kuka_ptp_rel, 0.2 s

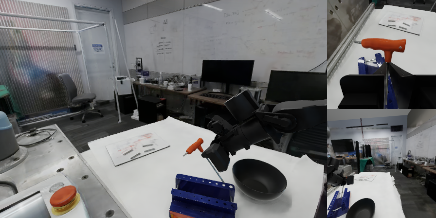R joints 18 113 87 -17 -6 -1, 512 185 181, 66 32 -68, 39 -92 -5, 3. Camera 234 530 490, 78 -53 -34, -57 -82 -2

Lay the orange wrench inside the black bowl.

PTP_REL {A1 -1.40, A2 -0.32, A3 -0.62, A4 -1.45, A5 -0.71, A6 7.88}
GRIP(0.0)
